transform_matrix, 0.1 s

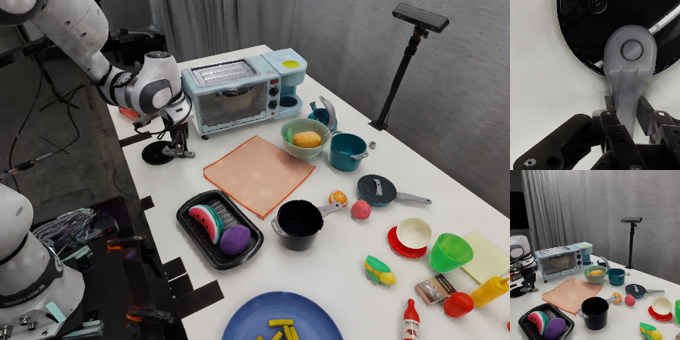R 422 331 17, 0 0 -100, 59 81 0, 27. Camera 285 -463 690, 33 63 -71, 88 -47 0
matrix: -0.810 0.586 0.004 0.422 0.586 0.810 -0.004 0.331 -0.006 -0.001 -1.000 0.017; gripper: 0.027

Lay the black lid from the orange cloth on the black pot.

matrix: -0.811 0.584 0.006 0.423 0.584 0.812 -0.005 0.330 -0.007 0.000 -1.000 0.023; gripper: 0.000
